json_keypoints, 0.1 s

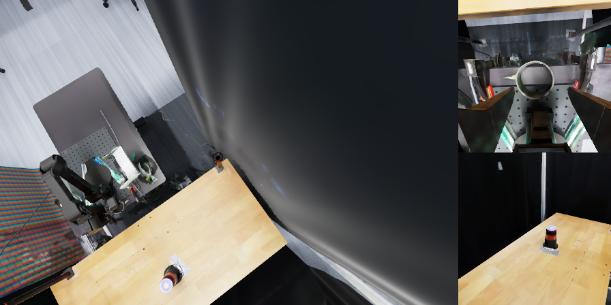R 112 2 91, 5 0 -100, 0 -100 0, 72. Camera 369 606 1264, -15 9 -98, 53 85 0
{"arm": {"points": [105.8, 2.1, 210.9, 111.6, 47.7, 90.9, 111.5, -44.5, 91.3]}}

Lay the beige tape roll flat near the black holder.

{"arm": {"points": [101.1, 3.4, 204.6, 102.7, 48.9, 84.3, 102.8, -43.3, 84.8]}}
